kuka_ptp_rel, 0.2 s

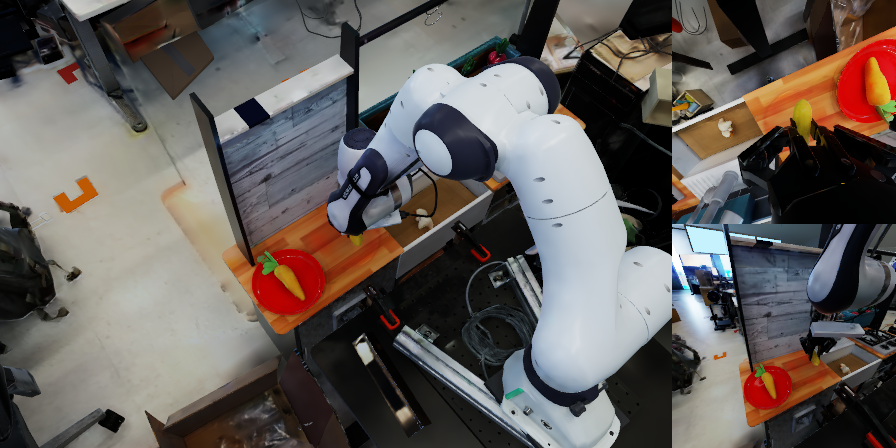R joints 4 46 0 -121 3 166 22, 534 47 203, 0 3 -100, 35 94 2, 28. Camera -36 487 1414, 43 -29 -85, -56 -83 0

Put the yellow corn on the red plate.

PTP_REL {A1 5.27, A2 1.35, A3 0.36, A4 2.21, A5 -2.05, A6 -0.76, A7 0.32}
GRIP(0.0)
